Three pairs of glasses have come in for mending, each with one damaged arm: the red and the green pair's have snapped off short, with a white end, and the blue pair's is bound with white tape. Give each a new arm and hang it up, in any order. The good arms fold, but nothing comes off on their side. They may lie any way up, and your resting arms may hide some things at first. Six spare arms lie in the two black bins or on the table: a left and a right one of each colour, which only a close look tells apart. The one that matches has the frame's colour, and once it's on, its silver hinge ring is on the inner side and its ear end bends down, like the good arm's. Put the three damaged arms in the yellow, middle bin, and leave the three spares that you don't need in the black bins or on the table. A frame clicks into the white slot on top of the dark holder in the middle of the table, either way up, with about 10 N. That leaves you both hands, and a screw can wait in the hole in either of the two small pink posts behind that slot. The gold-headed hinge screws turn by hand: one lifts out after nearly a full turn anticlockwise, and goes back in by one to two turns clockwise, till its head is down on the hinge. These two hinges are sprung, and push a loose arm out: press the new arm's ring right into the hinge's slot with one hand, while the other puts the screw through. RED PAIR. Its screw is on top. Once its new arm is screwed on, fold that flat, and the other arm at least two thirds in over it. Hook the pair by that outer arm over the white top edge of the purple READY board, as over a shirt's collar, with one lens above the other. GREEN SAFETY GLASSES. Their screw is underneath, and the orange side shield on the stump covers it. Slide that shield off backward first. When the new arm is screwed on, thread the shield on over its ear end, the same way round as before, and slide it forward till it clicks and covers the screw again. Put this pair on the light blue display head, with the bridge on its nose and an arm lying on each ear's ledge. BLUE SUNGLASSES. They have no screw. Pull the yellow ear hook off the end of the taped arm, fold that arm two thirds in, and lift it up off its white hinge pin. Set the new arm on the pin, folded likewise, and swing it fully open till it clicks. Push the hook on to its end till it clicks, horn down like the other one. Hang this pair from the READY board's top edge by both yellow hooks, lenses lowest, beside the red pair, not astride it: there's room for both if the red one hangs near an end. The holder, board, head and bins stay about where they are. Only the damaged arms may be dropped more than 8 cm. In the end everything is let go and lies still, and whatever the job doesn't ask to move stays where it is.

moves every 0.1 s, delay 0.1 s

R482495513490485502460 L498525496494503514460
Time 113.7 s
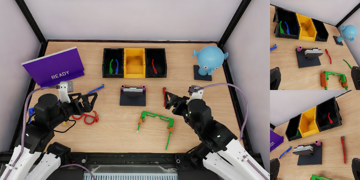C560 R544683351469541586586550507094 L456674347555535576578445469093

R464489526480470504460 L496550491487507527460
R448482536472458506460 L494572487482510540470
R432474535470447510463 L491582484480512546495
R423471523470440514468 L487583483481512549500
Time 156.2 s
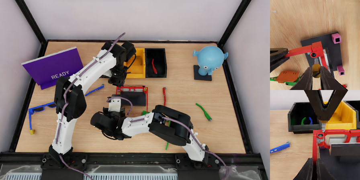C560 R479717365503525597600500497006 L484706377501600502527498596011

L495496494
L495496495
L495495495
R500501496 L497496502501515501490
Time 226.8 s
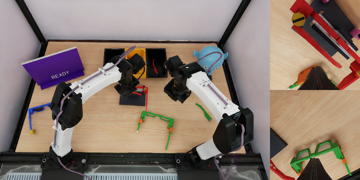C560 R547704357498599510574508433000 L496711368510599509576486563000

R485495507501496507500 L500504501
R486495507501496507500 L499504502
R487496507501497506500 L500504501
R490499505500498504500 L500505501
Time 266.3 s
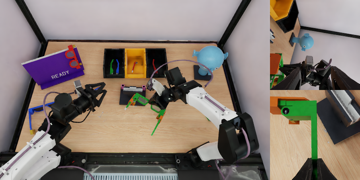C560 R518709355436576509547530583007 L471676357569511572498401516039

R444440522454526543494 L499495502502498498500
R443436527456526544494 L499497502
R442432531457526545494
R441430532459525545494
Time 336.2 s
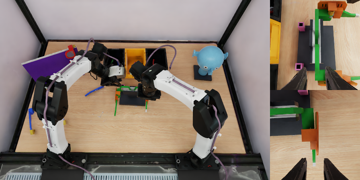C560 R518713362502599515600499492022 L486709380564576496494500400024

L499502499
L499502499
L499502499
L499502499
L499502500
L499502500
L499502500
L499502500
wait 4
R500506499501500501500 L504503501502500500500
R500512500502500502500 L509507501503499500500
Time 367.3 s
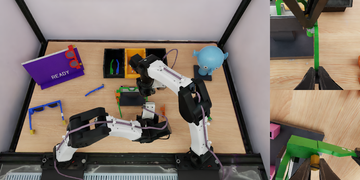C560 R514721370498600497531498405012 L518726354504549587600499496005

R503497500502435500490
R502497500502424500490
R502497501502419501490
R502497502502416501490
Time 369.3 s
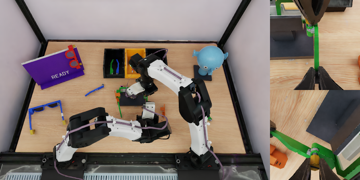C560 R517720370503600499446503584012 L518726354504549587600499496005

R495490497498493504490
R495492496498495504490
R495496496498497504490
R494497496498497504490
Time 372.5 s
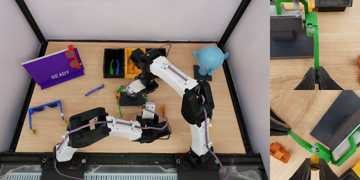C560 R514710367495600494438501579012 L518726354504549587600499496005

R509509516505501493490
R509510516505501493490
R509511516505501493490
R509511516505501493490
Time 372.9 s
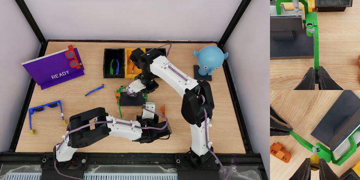C560 R515709367495600494438502579012 L518726354504549587600499496005

R508511515505501493490
R506510513504500494490
R504507510503500496490
R502503507503500498490
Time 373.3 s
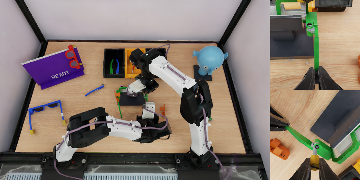C560 R516712369500600496438503579012 L518726354504549587600499496005

R501499504
R500499502
hold
hold
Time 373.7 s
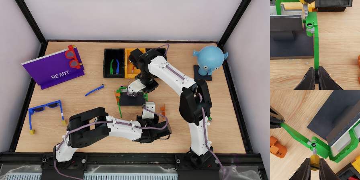C560 R516712371501600499438502579012 L518726354504549587600499496005

R500499498
R500499498
R500499498
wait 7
R500483498499500501490 L500499500
R500467496 L501497501
R499468496 L501498494
R500478495 L500497487
R503494497495518499490 L490490480499502500495
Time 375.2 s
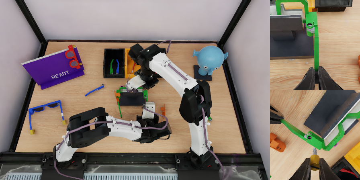C560 R515705372499600502438498579012 L518726354504549587600499496005

R503499503494537500490 L480483477497505501495
R500499510496553502490 L460469481494510502495
R499503515495562502490 L448456488492514502495
R499508515494566502490 L441449494491518503495
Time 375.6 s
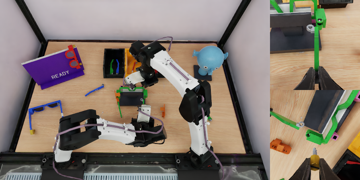C560 R515702373498600502462497593012 L511722348508553585600500491005

R498508516494568502490 L441448497490521505495
R498508516495569502490 L460470499493517507495
R498506516495570503490 L480493497495513509495
R498506517495570503490 L497512495497510510495
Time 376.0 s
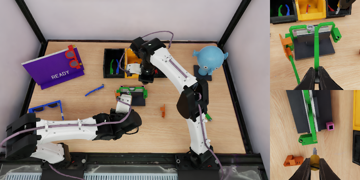C560 R515703378496600502521498598012 L494702348521557580598494479005

R498506518495570503490 L500520495497507510495
R498507518495571503490 L500515497498504507495
R499507518495571502490 L501510499499503505495
R500508517496571502490 L501508499500502504495
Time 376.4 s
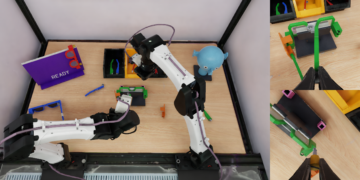C560 R514702383494600505575501567012 L493705347521561577596500473005

R500507519496571502490 L500504500
R502508513496553501490
R503508509497535499490
R505524503495520497490 L502498501
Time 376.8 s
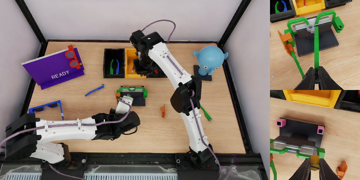C560 R512702388493600506598506516012 L493707347520562576596503472005

R504539503494511495490 L502498501
R504553503493507494490 L502498500
R502560506494505494490 L501499500
R501554508496504496490
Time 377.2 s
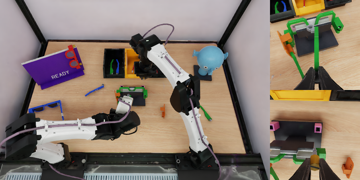C560 R513711386497600500600503505012 L493707347521562576596503472005

R500546510499503497490
R500531509501503498490
R500521509501503499490
R501514508501503499490
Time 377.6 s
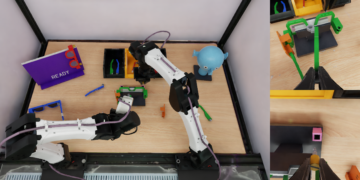C560 R513719387498600498600502504012 L493707347521561576596502471005

R502512506
R503512505500502498490
R503512504499502498490
R503512503499502497490
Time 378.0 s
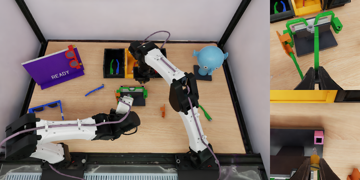C560 R512720388497600499600503504012 L493707346521561576596503471005

R504511502499502497490
R503506501
hold
R501498500
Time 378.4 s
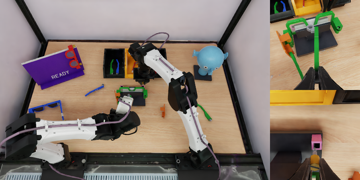C560 R513723389500600498600500502012 L493707346521561576596502471005

R500498499
R500498499
R500497499
R500497499
R500497499
R500497499
R499497500
R499497500
R499497500
R499497500
R499497500
R499497500
R499497500
R499497500
R500499501
R500500502501500501490
R500503502
R500506501
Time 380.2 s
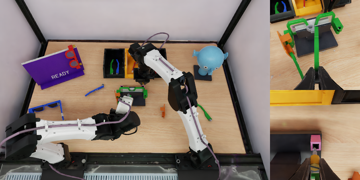C560 R513724389500600498600500502012 L493707347521561576596502472005

R501508501
R500509502
R499505503
R499505504
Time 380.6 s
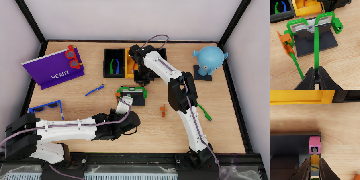C560 R514727388501600497600499502012 L493707347521561576596502472005

R499506503
R499508503
R499506504
R499502504
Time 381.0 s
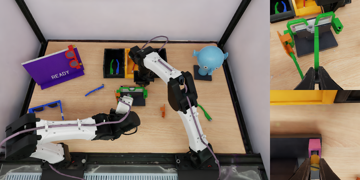C560 R514729388501600497600499502012 L493707347521561576596502472005

R499500503
R499500503
R499500503
R499499503
R499499503
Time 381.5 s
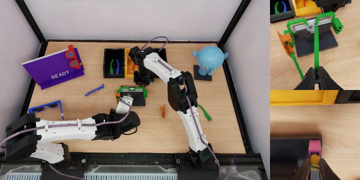C560 R514730388501600498600499502012 L493707347521561576596502472005

R499498503
R499498503
R499498503
R499498503
R499499503
R499499503
R499499503
R499499503
R499499503
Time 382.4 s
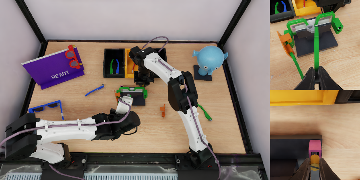C560 R513729388500600498600500502012 L493707347521561576596502472005

R499499503
R499499503
R499499503
R499499503
R499499503
R499499503
R499499503
R499499503
R499499503
R499499502
R499499502502500501514
R499499502502500501509
R499499502501500501508
R504502492497500498500
R507493485494499496500 L505501526495496495495
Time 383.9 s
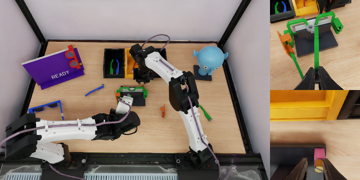C560 R512728393496600505600504501021 L493707347521561576596502472005

R508481484493499496500 L509502552490492490495
R527472486494495496500 L515502572486490485495
R545466488495491497500 L525495581486491480495
R568474482495488496500 L534490577487494477495
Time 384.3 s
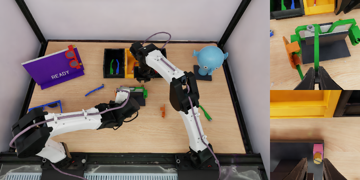C560 R514723393496600505600504502021 L491711361513567573599497485005

R582482476494485495500 L537490577487495476495
R582494467493483495500 L536491585487493475495
R575501466494480496500 L532493586486492475495
R570506464495479497520 L530493577486493476495
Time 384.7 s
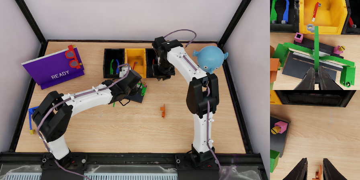C560 R539714388498600503599502510021 L497711386516574566598480499005

R568508465496479498520 L528493571485493477495
R567509463497479498514 L525496571484492478495
R566511462497480498500 L522499572482491478495
R563514458496479498500 L516511553484494482495
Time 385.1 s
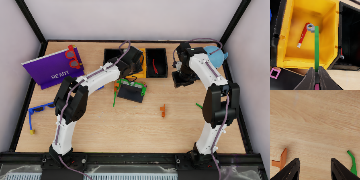C560 R562713377499600503597500523040 L504710411523577560592463512005

R562516457496479499500 L510522532487496486495
R559520453496479499500 L505535506489499492495
R557523450495480500500 L508535501494501493495
R553526447495480500500 L510534502498502493495
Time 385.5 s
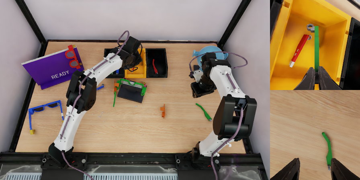C560 R583716365501600503594498535040 L504719423526581552587457524005

R551527447495480501500 L509538503500502494495
R531522462495483501500 L509528505500502494495
R513516478496486502500 L510514506501502494495
R497511492496488502500 L509504505501502494495
